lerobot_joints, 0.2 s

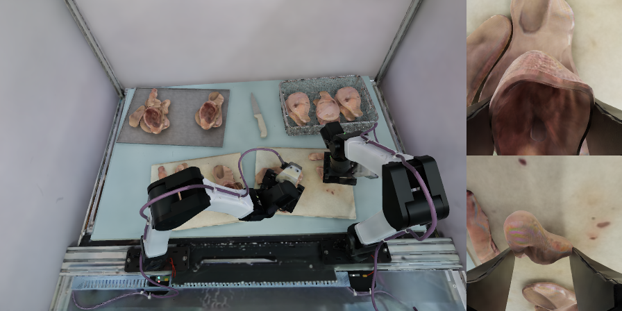R joints 11 85 47 -47 16 112, 261 -273 42, 14 -26 -96, -96 19 -19, 57. L joints -73 113 58 12 -31 -23, 209 -108 28, 69 -44 -58, -56 -83 -4, 76. Camera -200 16 931, 53 4 -85, -2 -100 -6
{"right_j1.pos": 11.1, "right_j2.pos": 85.1, "right_j3.pos": 46.7, "right_j4.pos": -47.2, "right_j5.pos": 16.2, "right_j6.pos": 112.0, "right_grip.pos": 68, "left_j1.pos": -72.7, "left_j2.pos": 113.3, "left_j3.pos": 57.9, "left_j4.pos": 11.7, "left_j5.pos": -31.3, "left_j6.pos": -23.1, "left_grip.pos": 91}

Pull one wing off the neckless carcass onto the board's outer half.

{"right_j1.pos": 7.5, "right_j2.pos": 81.0, "right_j3.pos": 43.9, "right_j4.pos": -48.1, "right_j5.pos": 8.6, "right_j6.pos": 105.0, "right_grip.pos": 45, "left_j1.pos": -72.7, "left_j2.pos": 114.0, "left_j3.pos": 57.5, "left_j4.pos": 6.5, "left_j5.pos": -30.9, "left_j6.pos": -23.6, "left_grip.pos": 65}
